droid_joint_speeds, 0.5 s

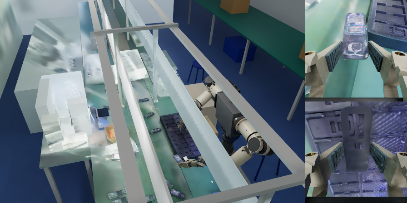R joints 158 -106 42 82 46 -129 -15, 351 -200 109, 0 0 -100, -100 6 0, 46. L joints -125 -97 108 -94 -39 94 43, 496 173 107, 17 -69 -70, -97 -24 0, 45. Camera 1052 1438 1777, -19 -77 -60, -97 24 0

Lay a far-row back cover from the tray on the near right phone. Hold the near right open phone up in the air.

[0.03, -0.01, -0.01, 0.00, 0.04, -0.01, -0.07, 0.57, 0.00, -0.03, 0.05, -0.02, 0.02, 0.00, -0.05, 0.56]
